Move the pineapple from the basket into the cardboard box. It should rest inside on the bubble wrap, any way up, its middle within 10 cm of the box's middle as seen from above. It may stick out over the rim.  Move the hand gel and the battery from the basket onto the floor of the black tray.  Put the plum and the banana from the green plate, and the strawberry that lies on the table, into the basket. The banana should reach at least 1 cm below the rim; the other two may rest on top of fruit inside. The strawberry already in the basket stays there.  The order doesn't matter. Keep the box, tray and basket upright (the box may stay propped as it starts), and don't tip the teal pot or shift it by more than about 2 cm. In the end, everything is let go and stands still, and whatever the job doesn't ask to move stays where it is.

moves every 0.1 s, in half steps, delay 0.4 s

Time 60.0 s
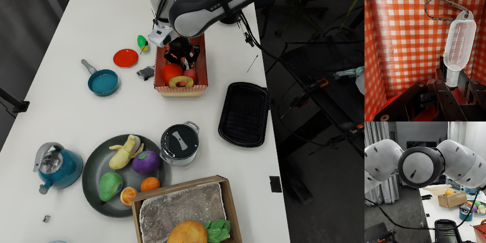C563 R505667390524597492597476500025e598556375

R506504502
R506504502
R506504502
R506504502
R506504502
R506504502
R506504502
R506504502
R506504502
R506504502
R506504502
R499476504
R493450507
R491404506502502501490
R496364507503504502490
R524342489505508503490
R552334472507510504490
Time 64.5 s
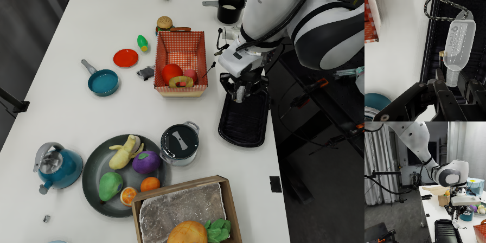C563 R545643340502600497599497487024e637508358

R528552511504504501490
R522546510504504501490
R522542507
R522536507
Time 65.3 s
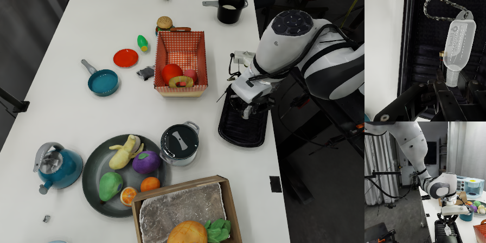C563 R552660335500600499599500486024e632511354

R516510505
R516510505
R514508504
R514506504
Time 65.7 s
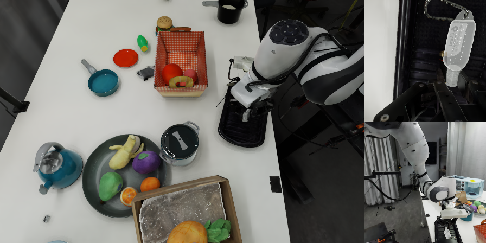C563 R553664335500600499599500486024e629513353

R514502504501506498514
R514498504501506498512
R511494505501506498512
R511492505501506498505
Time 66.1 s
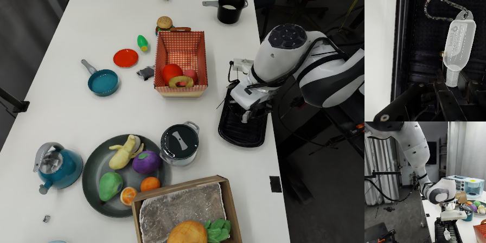C563 R553667335500600499599500486024e628515353

R513492506
R513494506
R514494504
R514494504
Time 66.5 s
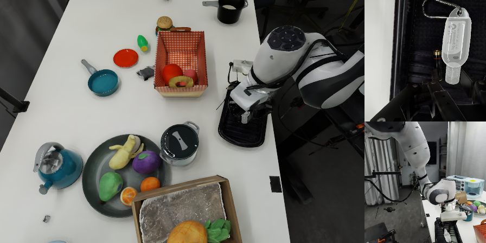C563 R553667335500600499599500486036e627515353

R514494504
R511492505
R509492504
R505492503
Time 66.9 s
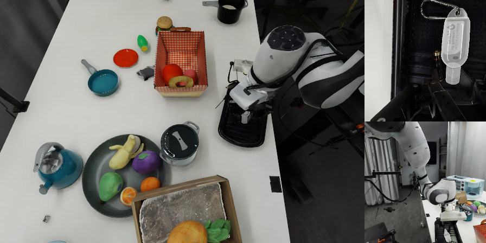C563 R553667335500600499599500484036e627515353

R503496502
hold
hold
hold
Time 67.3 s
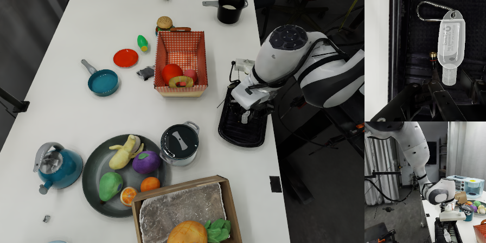C563 R555667336500600499599500484036e628514353

hold
hold
hold
R498472499501502503500
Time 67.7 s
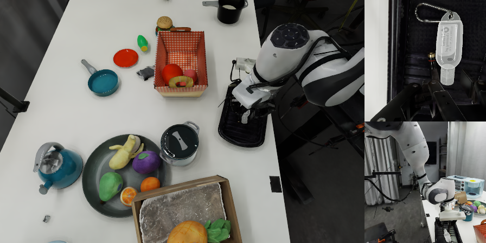C563 R555666336500600500599499484036e629514353

R498444499498504506500
R497400498496506509500
R500364500494508513500
R491344496493510514507
R480338494492512516507
R450358484491514518506
R423384476491516518500
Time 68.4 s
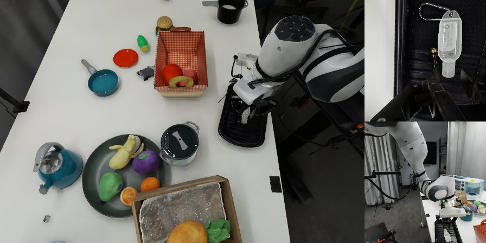C563 R553659336498600499598502482036e633511355

R407430470493514514500
R398466467494512513500
R394492465495510508500
R414508470497506505500
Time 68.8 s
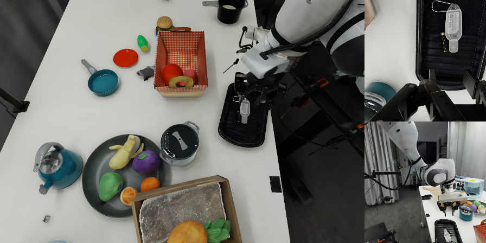C563 R548636334489599495597510476043e646503359

R409516467497506505500
R403516463496506507500
R391514458495506508500
R407514463496504507500
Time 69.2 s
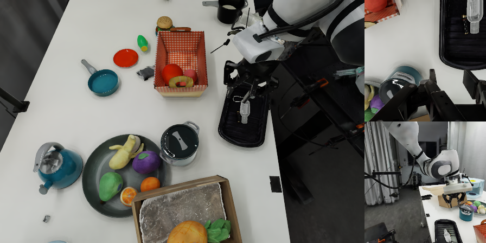C563 R536627331481598493594516470043e646503359

R404514461496504507500
R399514461495506508500
R390512457493506510500
R408514462495506508500
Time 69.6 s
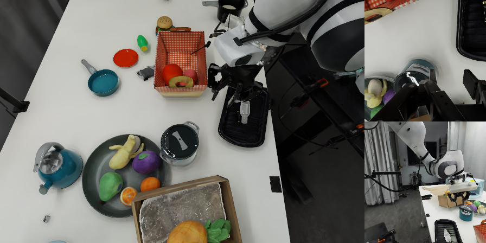C563 R526627328478597493593518467043e639507357

R405516459495506508507
R400516459495506508507
R389514454493506510506
R407514459495504508500
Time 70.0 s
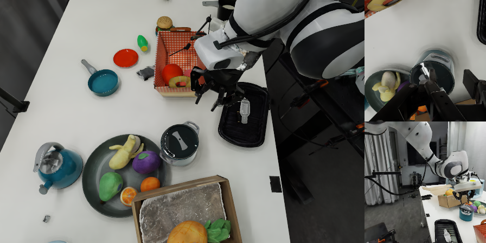C563 R514627325475596492591521464043e632511354

R406516458496504507500
R402516456496506507500
R392516453496506507500
R410516458497504505500
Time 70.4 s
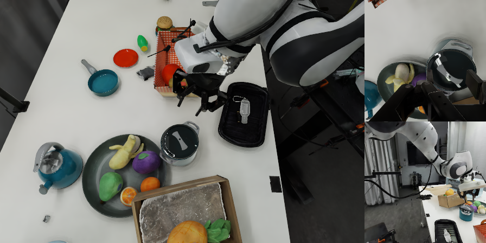C563 R504627322471595491589524461050e626516353

R409522460496504507500
R414526460496504507500
R415526462496504507500
R421526463497502505500
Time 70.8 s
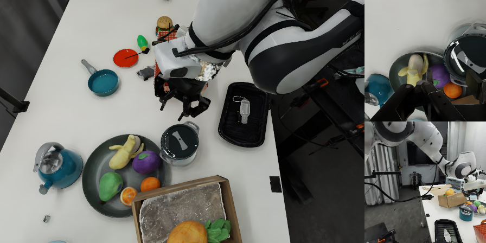C563 R492627318467594490587526458050e619523351

R430526464
R441528469498502503500
R451530473
R460530474
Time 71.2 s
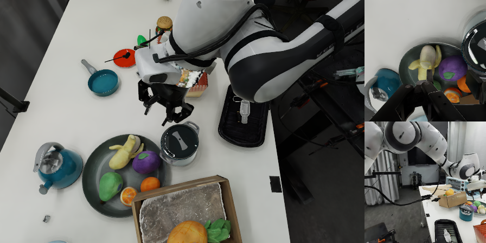C563 R483627315464593490585528456050e614529349

R465530477
R469528478
R471528479501500503500
R471528479
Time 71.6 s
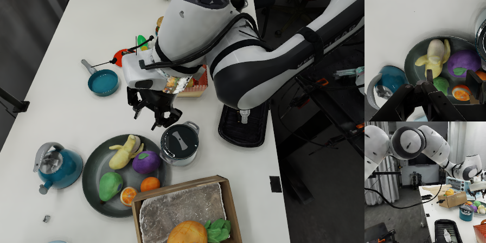C563 R475630313463592489584529454050e609537348

R477524480
R480520482
R485516483
R488514485
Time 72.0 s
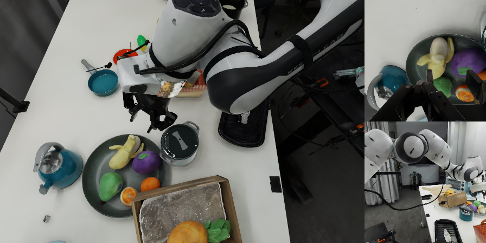C563 R473632312462592489584529453050e607540347

R488514485
R491516485
R492514487
R493512488
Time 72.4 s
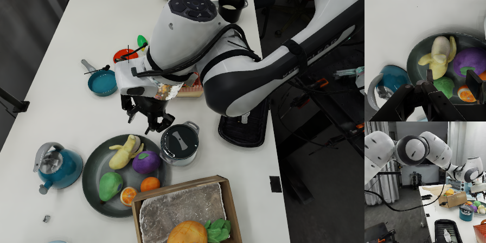C563 R471633311462592489583529453050e606542347

R495506492
hold
R499496502
R502496504
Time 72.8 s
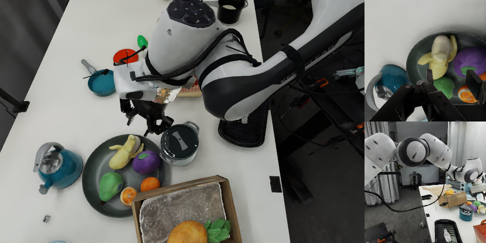C563 R470634310462592490584530454050e606544346

R503498502
R503500502
R504500501
R504500501
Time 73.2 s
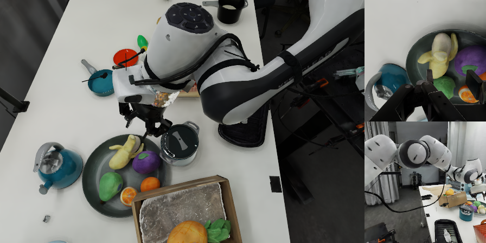C563 R469635309461592490583530454050e605546345

R504498501
R504498501
R504498501
R504498501
R504498501
R504498501
R504498501
R504498501
R504498501
R493520503499498502500
R482542502
R471564500
R461574498498498506500
R456564495497498508500
R449556491498498511500
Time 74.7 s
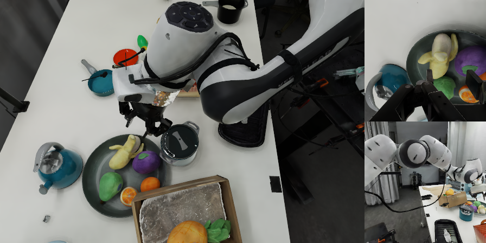C563 R470635309462592490583530454050e605546345

R448546488498498511500
R449538486498498511500
R453532488496498509500
R457528489497498508500
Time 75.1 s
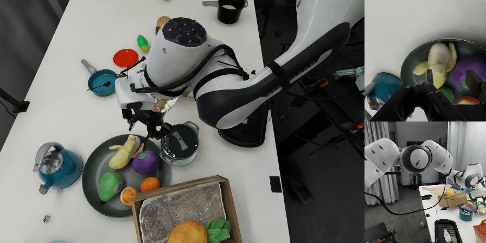C563 R469644311463593490584528454050e603551345

R461526491497498508500
R464526493498498506500
R467526493498498506500
R469526492
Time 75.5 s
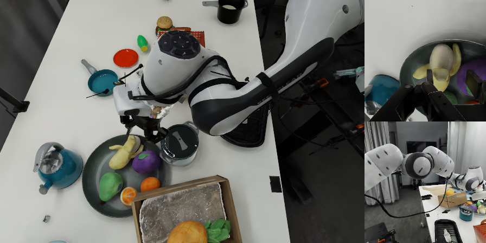C563 R467648310463592490584529454050e601557345

R471524493
R476520494
R477514495
R481510497
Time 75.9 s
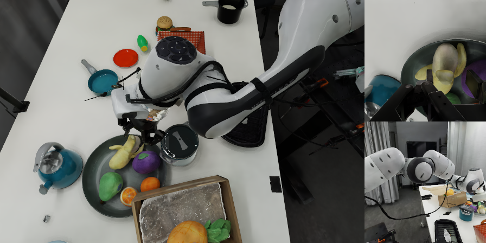C563 R464651309461592489584530454050e600562345

R482508498
R483508496
R483510496
R483506496
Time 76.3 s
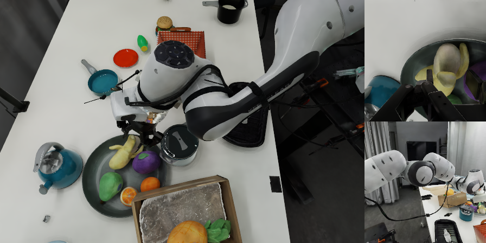C563 R463653309461591489583530454050e599565344

R485500497
R488492497
R492488497
R495490497
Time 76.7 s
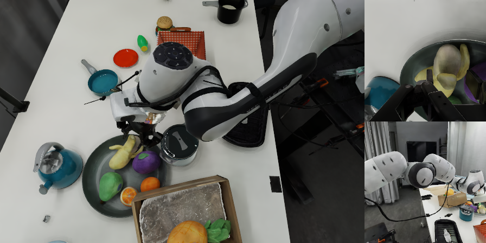C563 R463654309461591489584530454050e599566345

R500494500
hold
R503502502
R503502502
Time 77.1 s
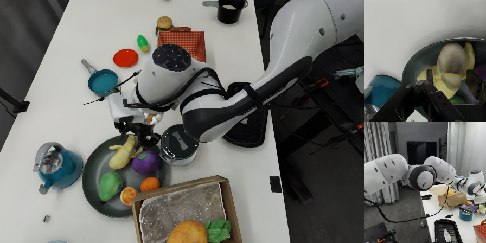C563 R461654308460591488583531454050e599569345

R503502502
R503502502
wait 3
R502500501500502500460
R502500501500502500460
R502500501500502500460
R502500501500502500463
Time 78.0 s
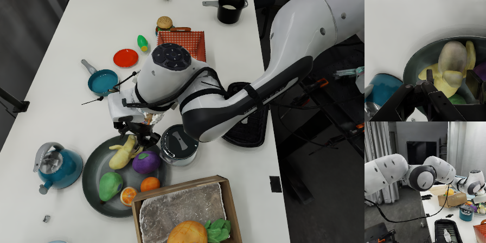C563 R460654308459591489583532455050e599570345

R502498501500502500473
R500498500500502500478
R500498500500502500480
R500498500500502500480
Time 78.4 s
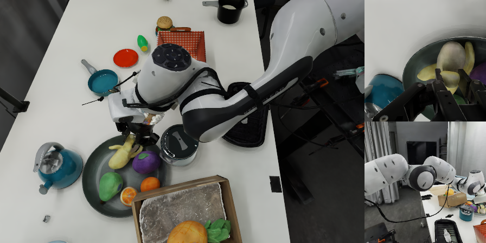C563 R461654308460591489583532455025e599570345

R500498500500502500481
hold
hold
R500498500500500500482
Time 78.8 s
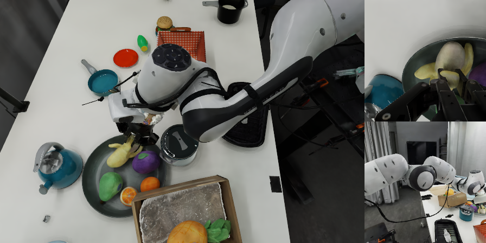C563 R461654308460591489583531455019e599570345

R500498500500500500482
R500498500500500500482
hold
hold
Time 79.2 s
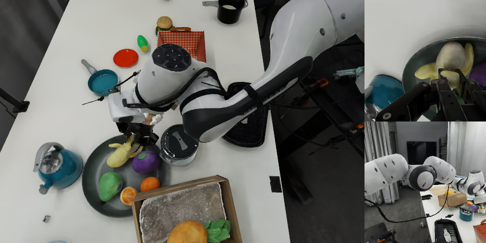C563 R461654308460591489583531454018e599569345

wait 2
R504478501
R506458502
R512422503
R520396506
R532384509
R544382510
R548404510
R547426509502498494490
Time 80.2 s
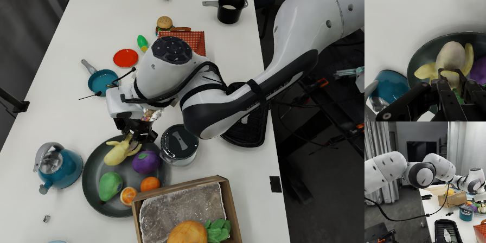C563 R460648308458590488583532454018e599565345

R539462506502498494490
R529488502
R520504499
R514510497
